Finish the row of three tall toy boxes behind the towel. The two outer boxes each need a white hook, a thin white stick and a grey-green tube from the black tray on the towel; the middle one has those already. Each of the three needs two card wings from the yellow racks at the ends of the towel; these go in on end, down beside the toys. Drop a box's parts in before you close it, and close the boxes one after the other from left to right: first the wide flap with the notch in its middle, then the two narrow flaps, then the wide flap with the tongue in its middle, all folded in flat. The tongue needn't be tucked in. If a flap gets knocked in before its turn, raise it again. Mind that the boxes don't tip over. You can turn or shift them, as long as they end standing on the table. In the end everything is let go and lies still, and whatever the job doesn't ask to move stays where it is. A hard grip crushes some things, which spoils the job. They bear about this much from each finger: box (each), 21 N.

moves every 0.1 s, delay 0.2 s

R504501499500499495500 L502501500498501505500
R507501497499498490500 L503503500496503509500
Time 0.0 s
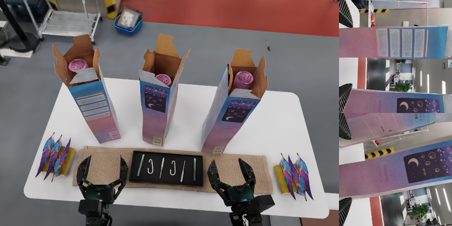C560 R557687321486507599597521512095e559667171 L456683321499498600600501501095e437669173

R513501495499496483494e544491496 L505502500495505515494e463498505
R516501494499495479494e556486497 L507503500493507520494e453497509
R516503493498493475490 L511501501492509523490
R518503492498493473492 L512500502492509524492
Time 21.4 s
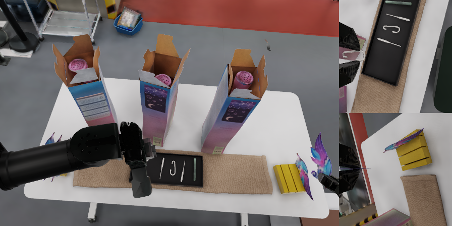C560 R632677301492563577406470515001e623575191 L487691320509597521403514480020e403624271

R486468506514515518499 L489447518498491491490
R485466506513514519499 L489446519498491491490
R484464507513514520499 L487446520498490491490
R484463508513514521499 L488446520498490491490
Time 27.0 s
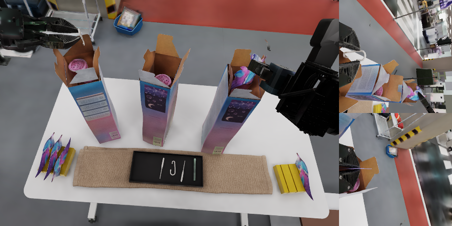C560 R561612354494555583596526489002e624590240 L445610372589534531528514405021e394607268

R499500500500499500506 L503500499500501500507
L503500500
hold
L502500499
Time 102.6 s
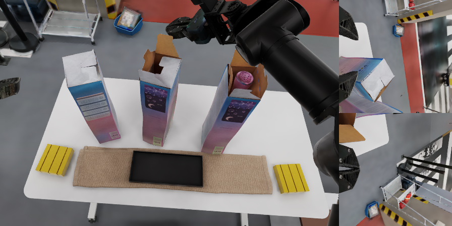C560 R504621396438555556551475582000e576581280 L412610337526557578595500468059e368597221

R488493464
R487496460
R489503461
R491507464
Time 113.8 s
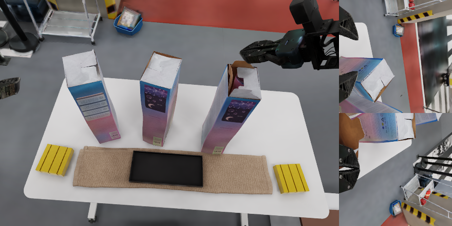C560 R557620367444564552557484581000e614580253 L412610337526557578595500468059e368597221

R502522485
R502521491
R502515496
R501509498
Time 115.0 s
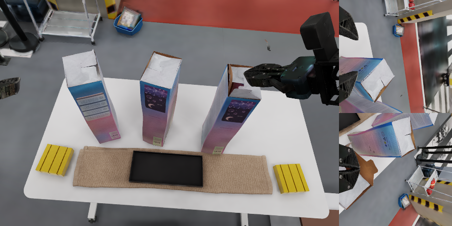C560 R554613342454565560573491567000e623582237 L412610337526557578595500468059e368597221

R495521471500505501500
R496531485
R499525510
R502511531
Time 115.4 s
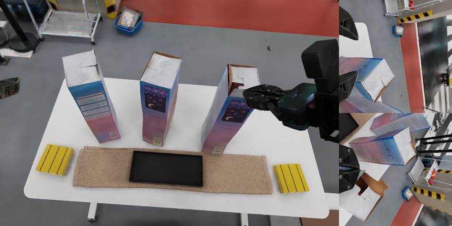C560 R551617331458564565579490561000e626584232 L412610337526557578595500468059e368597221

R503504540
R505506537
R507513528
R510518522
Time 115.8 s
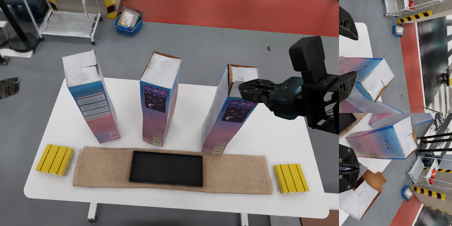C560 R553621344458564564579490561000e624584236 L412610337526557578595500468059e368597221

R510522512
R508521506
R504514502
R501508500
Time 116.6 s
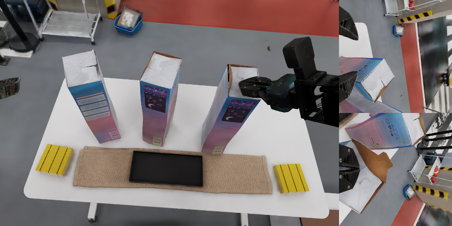C560 R557630350458564564579491561000e624586239 L412610337526557578595500468059e368597221

hold
R500491495499504500500
R500482489499509501500
R494468485500514501500
R491463481499517502500
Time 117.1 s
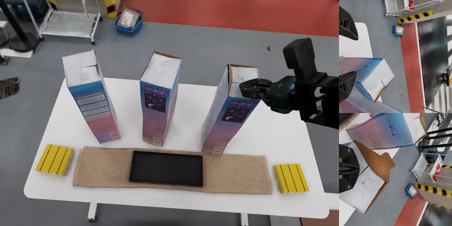C560 R557628348462565566583493556000e623585239 L412610337526557578595500468059e368597221

R472468489500519502500
R458476499500521502500
R452494508498519501500
R456504517497519501500
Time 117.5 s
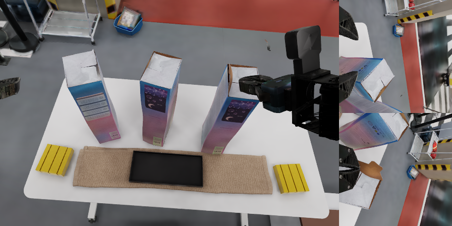C560 R551616344477565573595497532000e621580241 L412610337526557578595500468059e368597221

R466517528497515501500
R474524537498510500500
R496521530499505500500
R509513518
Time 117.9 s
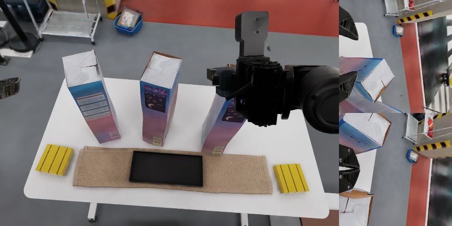C560 R535618353493566575600500509000e609572255 L412610337526557578595500468059e368597221

R520500507e506498493
R522493499e509495488
R528489497
R532491498
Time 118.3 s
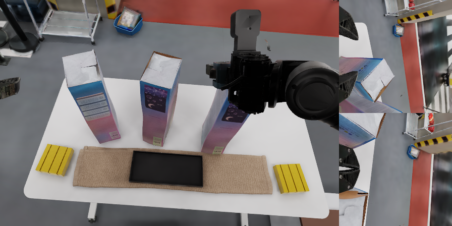C560 R540621359495567574600500506000e607573257 L412610337526557578595500468059e368597221

R537499497
R538505497
R531514495
R522519493
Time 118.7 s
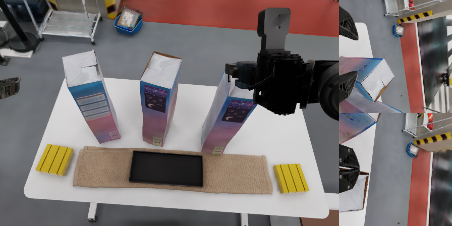C560 R553621358495567574600500506000e613575250 L412610337526557578595500468059e368597221

R512522493
R507523494
R502515496
R500509498
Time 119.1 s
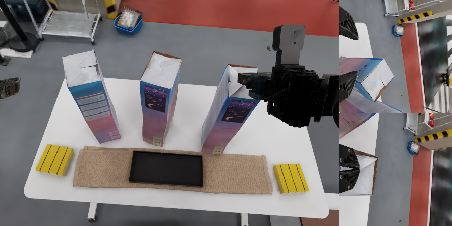C560 R559627356496566575600500506000e618579246 L412610337526557578595500468059e368597221

R499502500
hold
hold
hold
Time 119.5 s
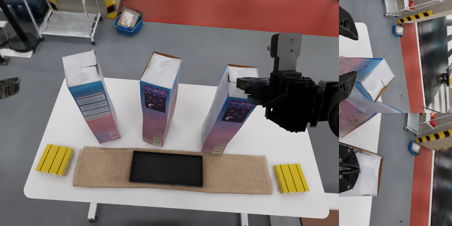C560 R560630355496567574600500506000e619580245 L412610337526557578595500468059e368597221

R500490498
R500481496
R509465491502498500514
R517456486503495500509
R535461479505489501530
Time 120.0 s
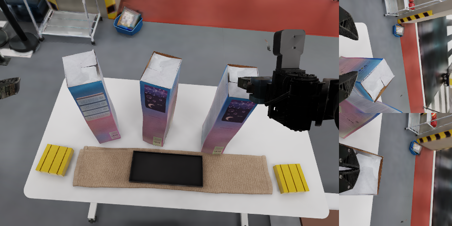C560 R560625352494568573600500508001e621581242 L412610337526557578595500468059e368597221

R547472474506484502524
R554480473505485503538
R549480475506486503527
R536484481505490502526
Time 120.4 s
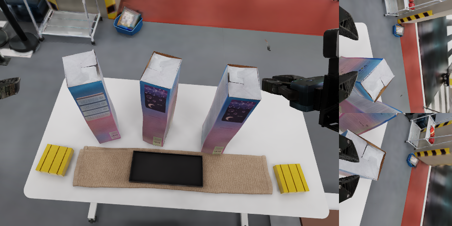C560 R576615342478563574596500529033e627587229 L412610337526557578595500468059e368597221

R526488486503493502515
R512492493502496501509
R506495498
R500498500
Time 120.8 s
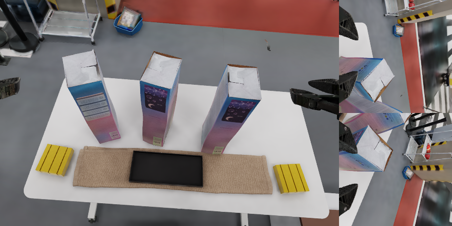C560 R587611336468559574592500540058e630594221 L412610337526557578595500468059e368597221

R500498500
R500498500
R500498500
hold
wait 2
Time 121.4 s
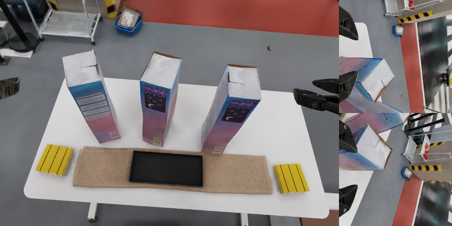C560 R587610336468559574592500540059e630595220 L412610337526557578595500468059e368597221

hold
hold
hold
hold
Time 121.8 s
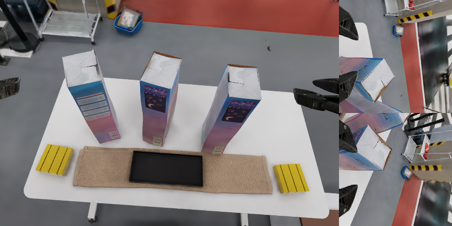C560 R587610336468559574592500540059e630595220 L412610337526557578595500468059e368597221

hold
hold
hold
hold
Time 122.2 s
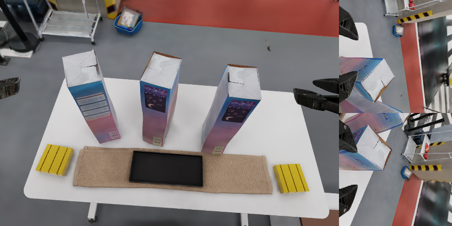C560 R587610336468559574592500540059e630595220 L412610337526557578595500468059e368597221

hold
hold
hold
hold
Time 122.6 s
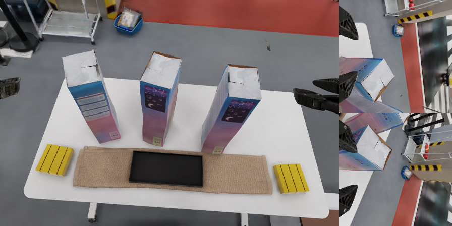C560 R587610336468559574592500540059e630595220 L412610337526557578595500468059e368597221

done
